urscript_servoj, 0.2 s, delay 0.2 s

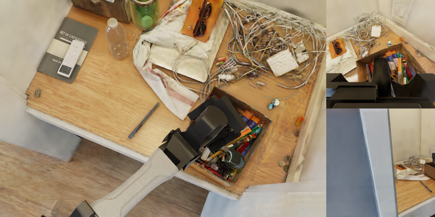R joints -21 144 131 -30 1 10, 592 -228 108, 68 -28 -68, -48 -87 -11, 73. Camera 360 -186 1007, 23 11 -97, 45 -89 0
servoj([-0.3735, 2.5136, 2.2783, -0.5155, 0.0190, 0.1690])
rq_move(4)

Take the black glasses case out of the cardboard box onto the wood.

servoj([-0.3776, 2.5850, 2.3755, -0.5474, 0.0102, 0.1711])
rq_move(0)
